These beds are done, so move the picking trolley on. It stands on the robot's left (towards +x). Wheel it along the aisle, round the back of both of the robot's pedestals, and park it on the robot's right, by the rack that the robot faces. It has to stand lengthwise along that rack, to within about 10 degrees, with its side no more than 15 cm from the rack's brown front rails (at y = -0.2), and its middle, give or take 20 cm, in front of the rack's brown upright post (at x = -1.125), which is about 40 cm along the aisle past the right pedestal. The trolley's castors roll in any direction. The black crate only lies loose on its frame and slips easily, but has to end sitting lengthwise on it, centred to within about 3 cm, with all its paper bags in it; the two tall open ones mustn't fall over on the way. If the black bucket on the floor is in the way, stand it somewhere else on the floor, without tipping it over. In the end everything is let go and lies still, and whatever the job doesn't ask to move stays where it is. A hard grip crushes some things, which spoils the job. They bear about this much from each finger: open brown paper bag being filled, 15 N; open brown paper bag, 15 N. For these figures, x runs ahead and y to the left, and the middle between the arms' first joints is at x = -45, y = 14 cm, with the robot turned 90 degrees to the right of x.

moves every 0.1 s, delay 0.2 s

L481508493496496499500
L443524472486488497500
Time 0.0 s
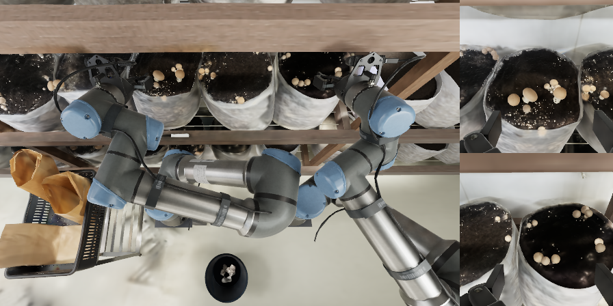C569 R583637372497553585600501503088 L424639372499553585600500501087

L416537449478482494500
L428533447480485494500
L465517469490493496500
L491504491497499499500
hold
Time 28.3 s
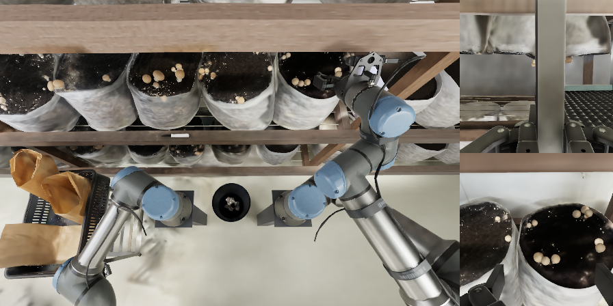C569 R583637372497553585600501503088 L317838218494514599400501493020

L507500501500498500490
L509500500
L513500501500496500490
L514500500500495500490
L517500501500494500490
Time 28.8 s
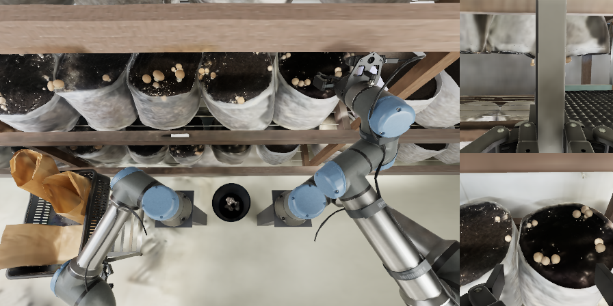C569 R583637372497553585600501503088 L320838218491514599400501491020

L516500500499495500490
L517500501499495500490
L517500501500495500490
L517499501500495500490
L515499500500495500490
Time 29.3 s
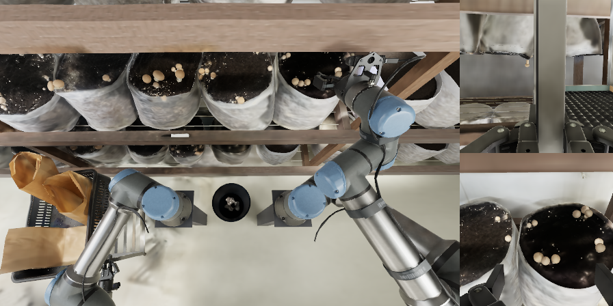C569 R583637372497553585600501503088 L328838219482514597402501481020

L516500501500495500490
L515499500500495500490
L516499501500495500490
L516499501500495500490
L517499501500495500490
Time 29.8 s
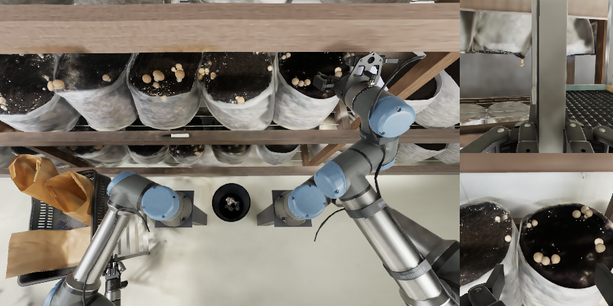C569 R583637372497553585600501503088 L334838220475514596403501475020

L516499500500495500490
L516499500500496500490
L515499500500496500490
L516499501500496500490
L517499502500495500490
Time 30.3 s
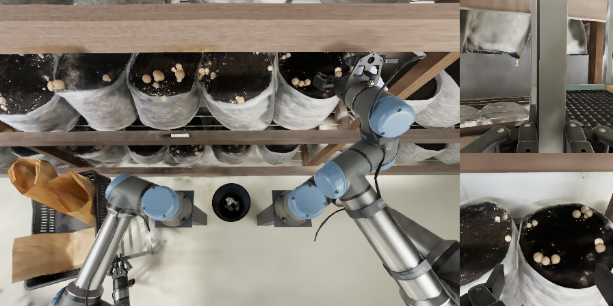C569 R583637372497553585600501503088 L342838221467514594406501467020

L517499501500495500490
L516499501500495500490
L516499501500496500490
L516499501500496500490
L517499501500496500490
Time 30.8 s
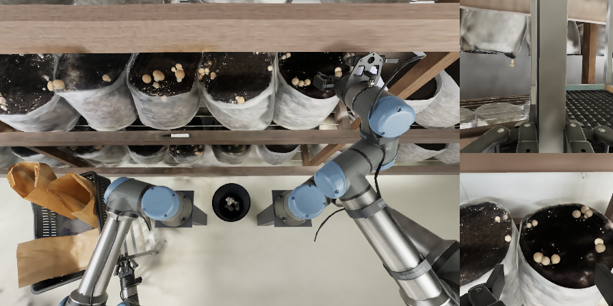C569 R583637372497553585600501503088 L349838222461514591408501460020

L516499501500495500490
L516499502500495500490
L516499502500496500490
L516499502500496500490
L517499502499496500490
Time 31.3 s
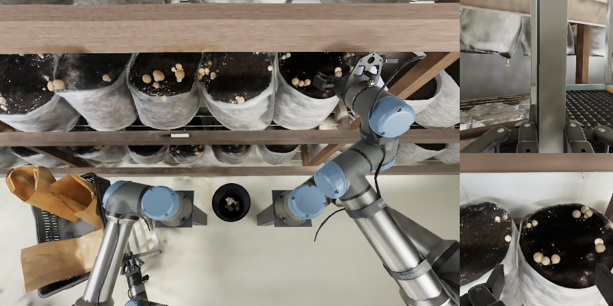C569 R583637372497553585600501503088 L356838223454514588411501454020

L517499502500496500490
L516499501500496500490
L516499502500496500490
L516499504500495500490
L516499503500496500490
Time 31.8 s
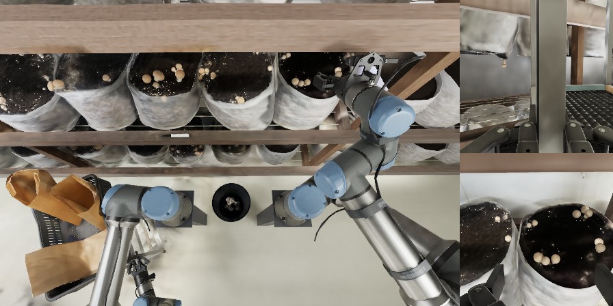C569 R583637372497553585600501503088 L363838224448514584415500448020

L516499502500496500490
L516499503500496500490
L517499504500496500490
L516499504500496500490
L516499504500496500490
